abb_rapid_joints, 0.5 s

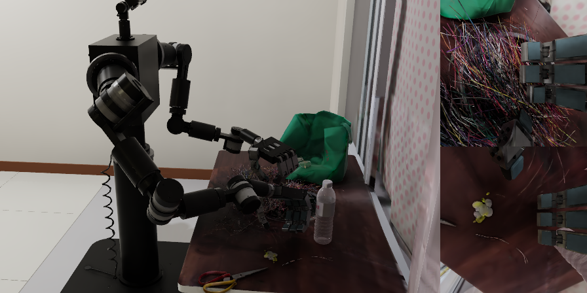R joints 131 -42 -136 -74 77 26 -47, 504 -233 55, -9 -43 -90, -97 -16 17, 55, tips -111 -59 135, -117 -121 135, -93 -142 135, -69 -160 128. L joints -89 -103 -119 84 -73 -53 -65, 489 71 88, 2 12 -99, 98 -18 0, 7, tips -111 72 125, -94 93 120, -62 101 116, -40 118 108. Camera 463 -1776 913, -9 93 -34, 99 10 0
T_ROB_R: MoveAbsJ [131.1,-42.5,-136.4,-73.8,77.2,26.2,-46.7], vmax, fine, tool0;
T_ROB_R: g_MoveTo 55.2;
T_ROB_R: Set_thumb [-110.8,-59.4,134.9];
T_ROB_R: Set_index [-116.6,-121.4,134.9];
T_ROB_R: Set_middle [-93.3,-142.0,134.7];
T_ROB_R: Set_ring [-68.7,-159.6,127.6];
T_ROB_L: MoveAbsJ [-89.3,-103.4,-118.9,84.2,-72.9,-53.4,-65.0], vmax, fine, tool0;
T_ROB_L: g_MoveTo 7.4;
T_ROB_L: Set_thumb [-111.2,72.2,125.4];
T_ROB_L: Set_index [-93.7,93.2,119.7];
T_ROB_L: Set_middle [-62.5,100.9,116.0];
T_ROB_L: Set_ring [-39.9,117.9,107.6];

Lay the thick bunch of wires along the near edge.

T_ROB_R: MoveAbsJ [130.8,-42.5,-136.6,-74.1,77.2,26.6,-46.5], vmax, fine, tool0;
T_ROB_R: g_MoveTo 54.2;
T_ROB_R: Set_thumb [-110.7,-59.2,135.0];
T_ROB_R: Set_index [-116.7,-121.5,134.9];
T_ROB_R: Set_middle [-93.6,-142.4,134.7];
T_ROB_R: Set_ring [-69.1,-160.2,127.6];
T_ROB_L: MoveAbsJ [-58.4,-112.3,-105.4,106.9,-86.1,-38.9,-53.9], vmax, fine, tool0;
T_ROB_L: g_MoveTo 6.2;
T_ROB_L: Set_thumb [-111.6,72.1,125.5];
T_ROB_L: Set_index [-94.2,93.8,120.0];
T_ROB_L: Set_ring [-39.9,117.9,107.7];
